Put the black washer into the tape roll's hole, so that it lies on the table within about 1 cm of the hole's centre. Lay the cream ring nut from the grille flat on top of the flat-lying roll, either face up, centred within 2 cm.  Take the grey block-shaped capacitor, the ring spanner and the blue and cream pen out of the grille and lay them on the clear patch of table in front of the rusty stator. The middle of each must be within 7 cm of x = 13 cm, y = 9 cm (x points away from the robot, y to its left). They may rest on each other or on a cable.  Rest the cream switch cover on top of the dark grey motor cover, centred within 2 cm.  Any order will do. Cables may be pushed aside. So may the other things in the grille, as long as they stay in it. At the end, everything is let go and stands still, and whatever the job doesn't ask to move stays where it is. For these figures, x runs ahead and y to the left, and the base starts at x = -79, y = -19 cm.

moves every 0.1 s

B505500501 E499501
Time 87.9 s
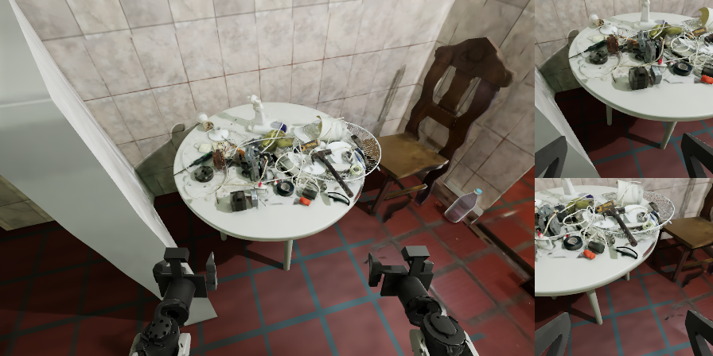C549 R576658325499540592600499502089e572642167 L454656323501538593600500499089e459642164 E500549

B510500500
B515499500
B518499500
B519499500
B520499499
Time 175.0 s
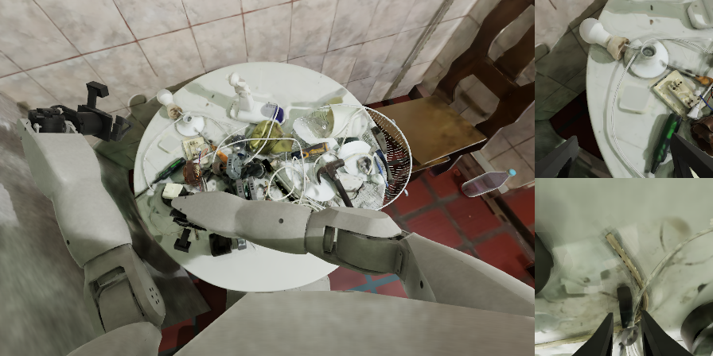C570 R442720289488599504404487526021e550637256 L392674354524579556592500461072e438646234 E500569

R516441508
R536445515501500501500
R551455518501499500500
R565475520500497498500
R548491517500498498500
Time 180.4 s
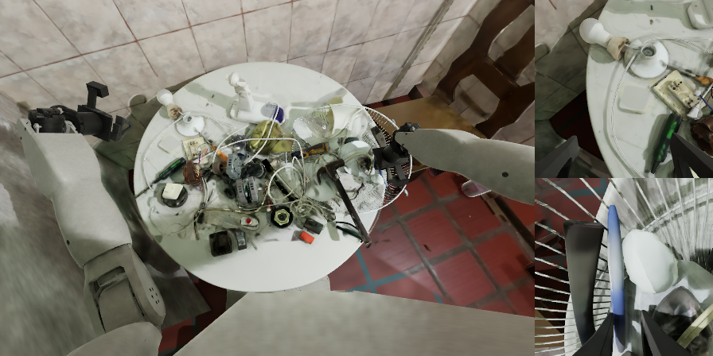C570 R599724337497600501402498482021e639602260 L392674354524579556592500461072e438646234 E500569

R509510497
R509512496500500497500
R510512495500500496500
R508510493499500497500
R508508494
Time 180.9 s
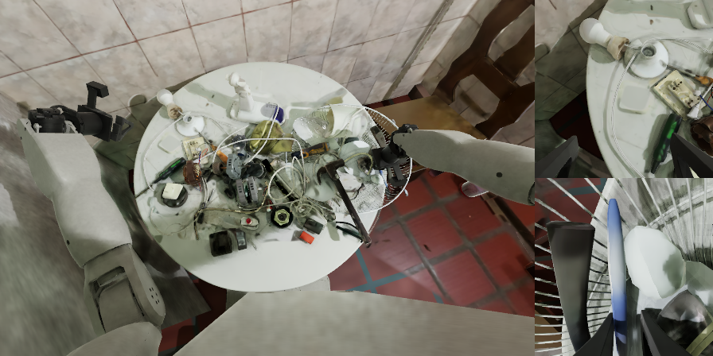C570 R599726338498600502402498482020e637603261 L392674354524579556592500461072e438646234 E500569

R508506494
R507505494
R507505494
R507505494
R506504494
R505503496
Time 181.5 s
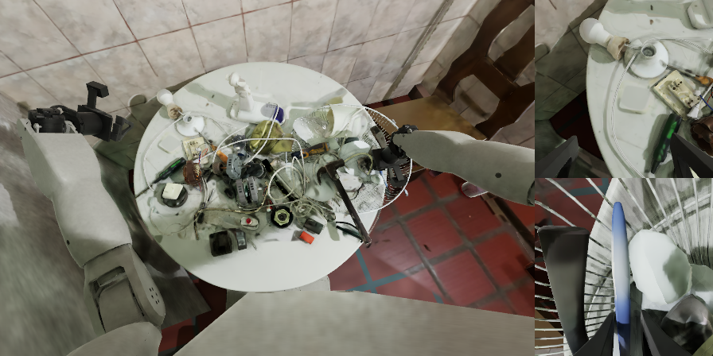C570 R600727338498600501402499483020e637603261 L392674354524579556592500461072e438646234 E500569

R505503496
R504502497
R504502497
R503502497
R503502497
R503502497
R503502497
R503502497
R503502497
R503502497
R503502497
R503502497
R504502497499500499495
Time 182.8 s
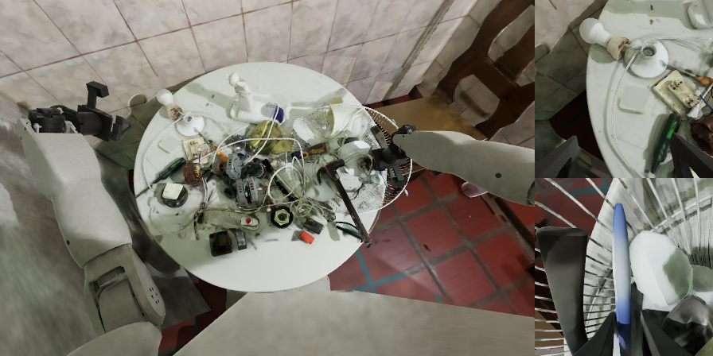C570 R600727338499600501402499482020e637603261 L392674354524579556592500461072e438646234 E500569

R503502497499500499495
R503502497499500499492
R504502498500500499492
R503502497500500499494
R501502497500500500495
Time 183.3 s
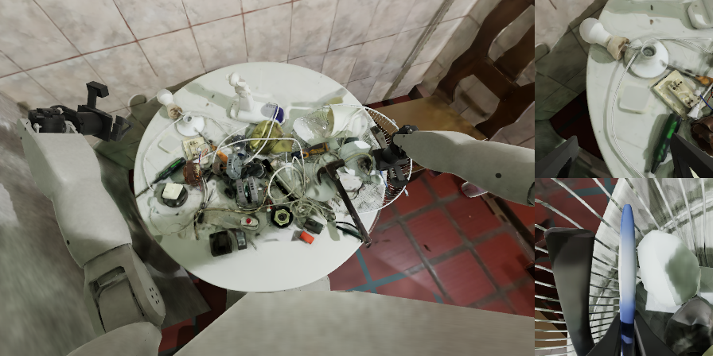C570 R601727338499600501402500483009e637603261 L392674354524579556592500461072e438646234 E500569

R501502497499500500495
R500502497499500500495
R500502497499500500495
R500502497499500500495
R500485496499500500506
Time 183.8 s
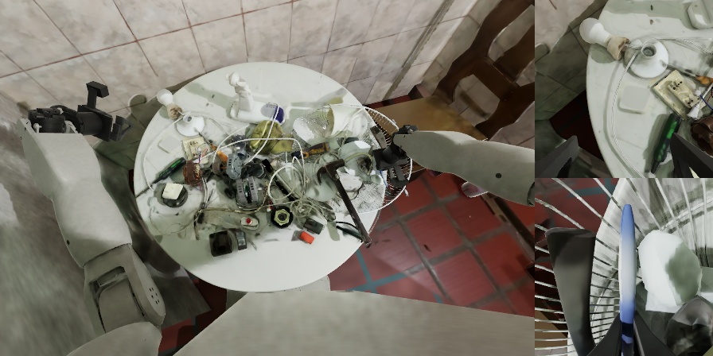C570 R601727338499600501402500483008e637603261 L392674354524579556592500461072e438646234 E500569

R499468496
R491446497
R481431501502500503500
R461427505503501505500
R447433500503502506500
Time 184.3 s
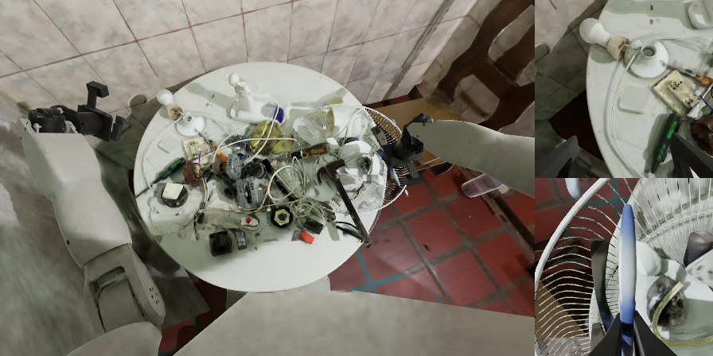C570 R599704331505600499401505485008e648594255 L392674354524579556592500461072e438646234 E500569

R429457493502503506500
R418475490502504507500
R411488488501505507500
R409492487501505507500
R409493487501505507500
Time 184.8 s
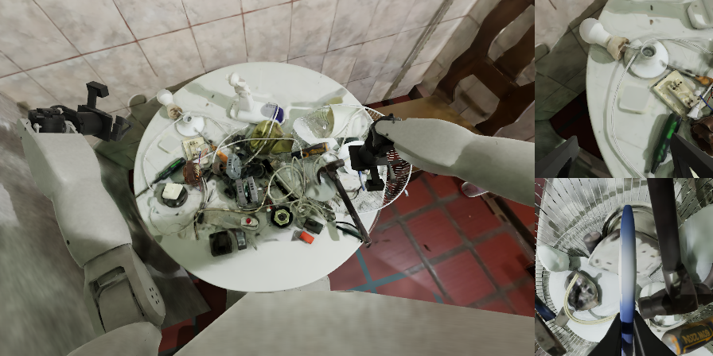C570 R567697324502600501400502496008e642598260 L392674354524579556592500461072e438646234 E500569

R410491488501505507500
R411490489501505507500
R411490488501505507500
R411491487501506507500
R411491486501506508500
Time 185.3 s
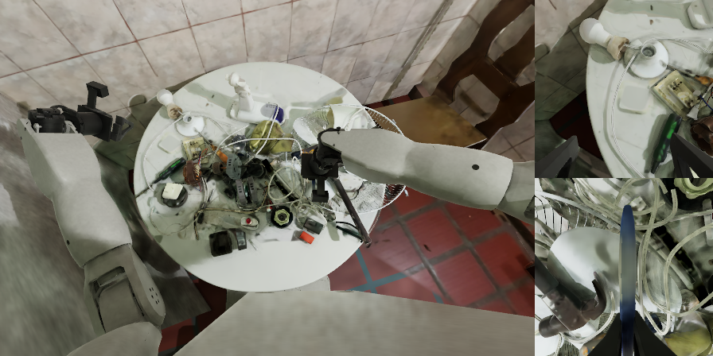C570 R531697317498600503400497508008e624610267 L392674354524579556592500461072e438646234 E500569

R411490486501506507500
R413490486500506507500e446530508
R412490487500506507500e443530505
R414492484500506507500
R441492489501502505500
